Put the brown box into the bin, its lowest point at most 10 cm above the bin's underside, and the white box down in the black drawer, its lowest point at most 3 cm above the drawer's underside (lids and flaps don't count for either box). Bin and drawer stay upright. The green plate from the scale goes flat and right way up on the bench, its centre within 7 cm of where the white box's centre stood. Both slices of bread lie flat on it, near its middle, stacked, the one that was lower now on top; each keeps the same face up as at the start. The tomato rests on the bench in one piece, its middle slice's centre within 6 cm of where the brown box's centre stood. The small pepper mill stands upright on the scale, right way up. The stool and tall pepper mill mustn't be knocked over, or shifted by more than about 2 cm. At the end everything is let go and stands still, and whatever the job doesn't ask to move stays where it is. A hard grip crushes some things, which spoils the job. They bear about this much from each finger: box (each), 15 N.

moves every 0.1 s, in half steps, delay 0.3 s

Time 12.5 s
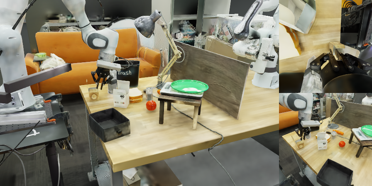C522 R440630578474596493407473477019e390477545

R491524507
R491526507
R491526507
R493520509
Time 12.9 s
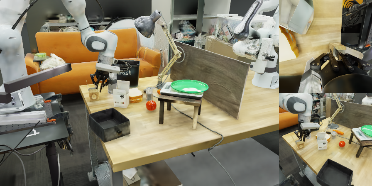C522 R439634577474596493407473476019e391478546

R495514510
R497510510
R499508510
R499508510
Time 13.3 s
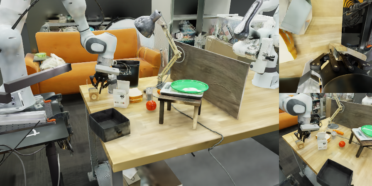C522 R438636577474596493407473476019e392479546

R499508508
R501506506
R504504502
R506500501
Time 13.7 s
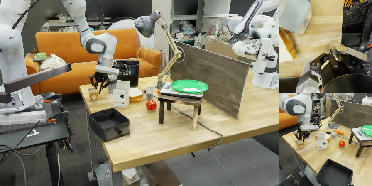C522 R438636577474596493407473476019e393479547

R506500501
R504498500
hold
hold
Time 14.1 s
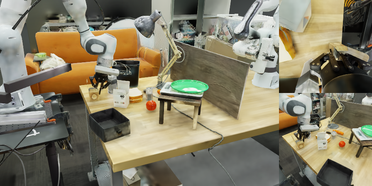C522 R438637578473596493407473476019e393480547

hold
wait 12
R500500498498500500487
R500500498498500500487
R502500498498500500490
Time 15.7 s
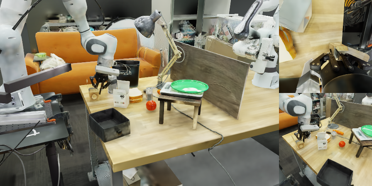C522 R438637578473596493407472476019e394480547

R502500500
hold
hold
hold
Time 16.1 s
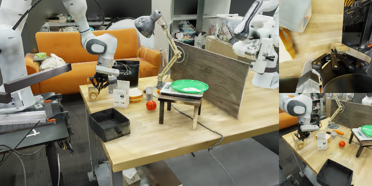C522 R438637578473596493407472476006e394480547

hold
hold
hold
hold
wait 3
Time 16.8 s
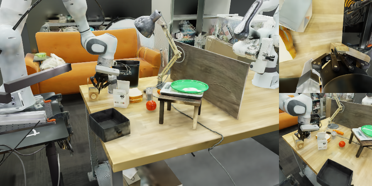C522 R438637578473596493407472476006e393480547

hold
R500472500
R500444500
R505400509502502498494
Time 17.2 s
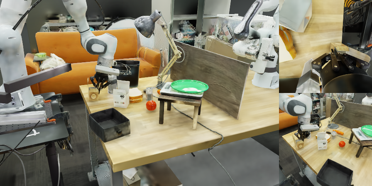C522 R438637578473596493407472476006e393480547

R508362517502504496514
R513332527503504492500
R516318536503506490500
R521320546503508488493
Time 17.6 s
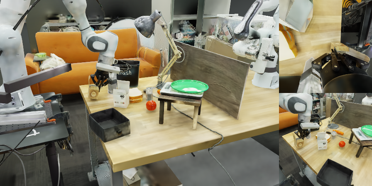C522 R439632579472596492407471477004e390478545

R525328555503510488486
R540358578503512486490
R552384598504514484500
R566422621504518482500
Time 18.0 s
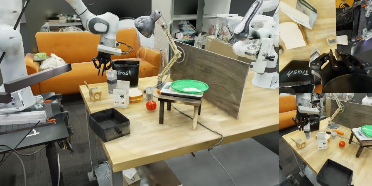C522 R443607585476597494405475480012e379470539

R575450636504520482500
R582472645502520482500
R589484652502520482500
R593500650502520482500
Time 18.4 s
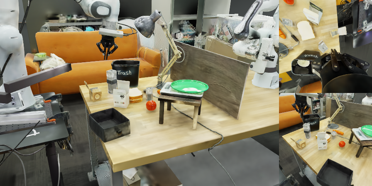C522 R452588599485599497402485488007e375468539

R593512650502520482500
R580524625502518484500
R568532603501514488500
R548526567503508492500
